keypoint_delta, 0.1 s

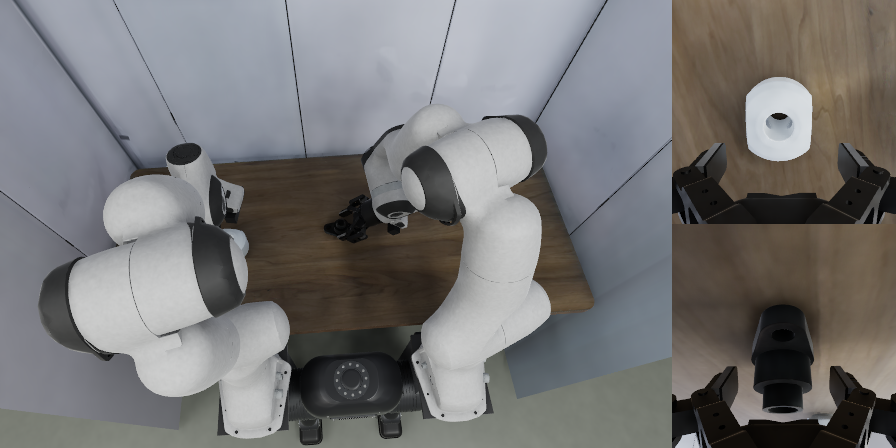R 2 1076 585, -70 71 5, -7 0 -100, 70. L -325 971 518, -3 100 0, -10 0 -99, 85. Camera 1110, -1 88 48, 100 2 0

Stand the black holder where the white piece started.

R502496500499498497499499506 L503495500503500496505500505
